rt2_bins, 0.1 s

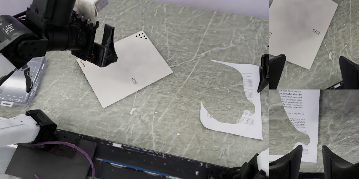R 332 -371 60, 0 1 -100, 0 -100 -1, 35. L 233 166 240, 66 -41 -63, -39 -90 18, 90. Camera -111 -5 712, 46 10 -88, 22 -97 0

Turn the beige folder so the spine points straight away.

0 131 137 129 131 127 124 171 128 128 128 128 128 128 2
